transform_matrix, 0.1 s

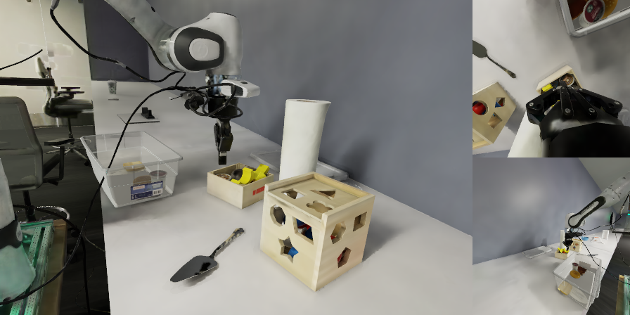R 502 45 108, 1 0 -100, 20 98 0, 0. Camera 209 -628 359, 42 85 -31, 90 -43 5
matrix: -0.979 0.203 0.010 0.502 0.203 0.979 -0.003 0.045 -0.010 -0.001 -1.000 0.108; gripper: 0.000

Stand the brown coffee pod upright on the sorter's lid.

matrix: -0.950 0.301 -0.086 0.526 0.299 0.954 0.038 0.047 0.094 0.010 -0.996 0.105
